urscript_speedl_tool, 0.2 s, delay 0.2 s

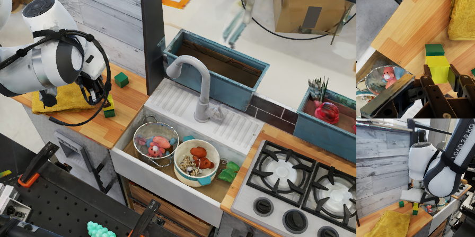R -197 880 644, 23 97 5, -22 0 98, 29. Camera 949, 0 83 55, 100 0 0

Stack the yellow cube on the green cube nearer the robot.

speedl(in_tool([0.000, -0.003, -0.002, 0.00, 0.00, 0.00]), a=5)
rq_move(254)
